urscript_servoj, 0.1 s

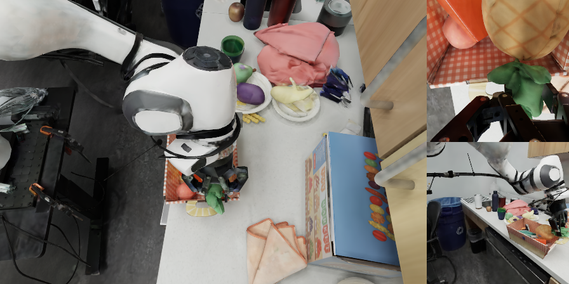R joints -1 31 -15 -90 -12 127 91, 689 -230 125, 4 -32 -95, 99 -10 8, 40. Camera 654 -410 749, 6 45 -89, 100 -8 2
servoj([-0.0226, 0.5481, -0.2634, -1.5699, -0.2158, 2.2127, 1.5800])
rq_move(139)

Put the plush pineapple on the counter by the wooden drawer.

servoj([-0.0235, 0.5116, -0.2613, -1.5440, -0.2140, 2.1432, 1.5567])
rq_move(254)
